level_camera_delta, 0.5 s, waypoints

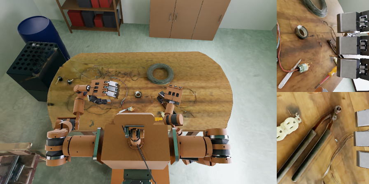R 188 1148 636, -24 95 -21, -91 -30 -30, 70, tips -132 -44 138, -172 -125 132, -148 -154 130, -124 -180 117. L -225 1061 608, 35 93 11, 78 -36 51, 35, tips -134 62 126, -131 103 124, -106 129 121, -81 153 114. Camera 1283, -2 85 53, 100 3 0

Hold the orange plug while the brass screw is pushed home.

R470505503496489500499t500500500i500500500 L488487492505508492499t500500500i500500501m500500500r501499500
